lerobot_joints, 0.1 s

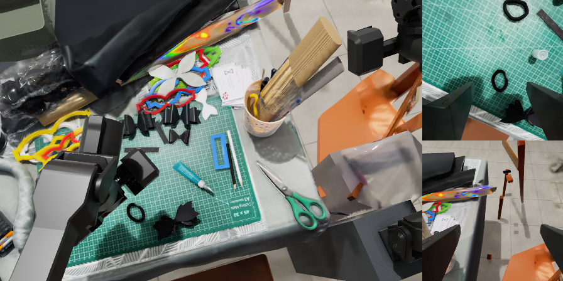R joints 1 69 73 -44 -1 -1, 350 -303 276, 77 2 -64, 3 -100 1, 86. L joints -25 86 67 -66 -6 -48, 254 209 110, 12 5 -99, 39 -92 0, 55. Camera 96 72 778, 30 -10 -95, -32 -95 0
{"right_j1.pos": 0.5, "right_j2.pos": 69.3, "right_j3.pos": 73.5, "right_j4.pos": -44.3, "right_j5.pos": -0.6, "right_j6.pos": -0.7, "right_grip.pos": 100, "left_j1.pos": -25.2, "left_j2.pos": 86.4, "left_j3.pos": 67.4, "left_j4.pos": -66.3, "left_j5.pos": -5.9, "left_j6.pos": -48.2, "left_grip.pos": 64}

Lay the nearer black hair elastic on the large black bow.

{"right_j1.pos": 0.5, "right_j2.pos": 69.3, "right_j3.pos": 73.5, "right_j4.pos": -44.3, "right_j5.pos": -0.6, "right_j6.pos": -0.7, "right_grip.pos": 100, "left_j1.pos": -27.2, "left_j2.pos": 90.2, "left_j3.pos": 65.7, "left_j4.pos": -65.9, "left_j5.pos": -1.7, "left_j6.pos": -53.1, "left_grip.pos": 59}
